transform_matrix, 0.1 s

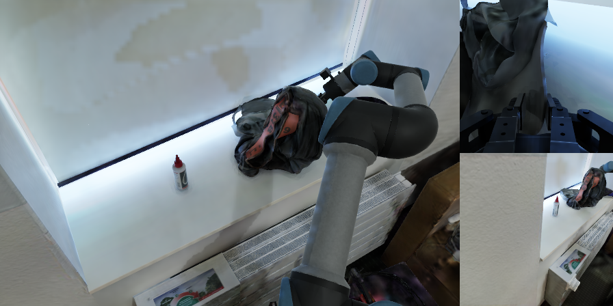R 774 -291 44, 16 71 -68, 69 -58 -44, 20. Camera -83 330 933, 64 -24 -73, -37 -93 -1
matrix: 0.706 0.690 0.160 0.774 0.400 -0.576 0.713 -0.291 0.584 -0.440 -0.683 0.044; gripper: 0.020

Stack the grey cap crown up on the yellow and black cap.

matrix: 0.693 0.703 0.159 0.768 0.417 -0.571 0.707 -0.307 0.588 -0.424 -0.689 0.049; gripper: 0.000
